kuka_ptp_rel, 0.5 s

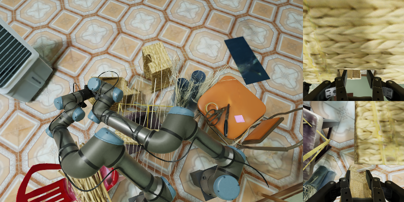R joints -47 -150 -40 -85 73 -75, 753 183 414, 13 -26 -96, 88 48 -1, 40. L joints -60 -143 -70 -62 35 -85, 831 294 417, 37 -71 -59, 88 47 0, 49. Camera 241 98 1487, 33 -11 -94, -32 -95 0

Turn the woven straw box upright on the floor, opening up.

R: PTP_REL {A1 -4.66, A2 15.56, A3 -14.65, A4 2.73, A5 1.85, A6 4.43}
R: GRIP(40.4)
L: PTP_REL {A1 3.42, A2 -7.36, A3 18.76, A4 -25.77, A5 12.55, A6 21.81}
L: GRIP(70.0)
